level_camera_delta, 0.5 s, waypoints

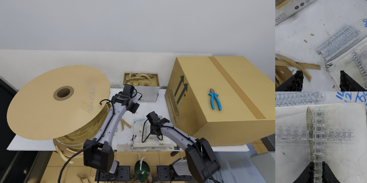R 166 830 324, 17 94 29, 98 -14 -11, 12. L -11 669 424, 27 87 40, 83 0 -56, 45. Camera 959, 2 76 64, 100 -2 0

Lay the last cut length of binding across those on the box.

R502497509509503499488 L500500500500500500501
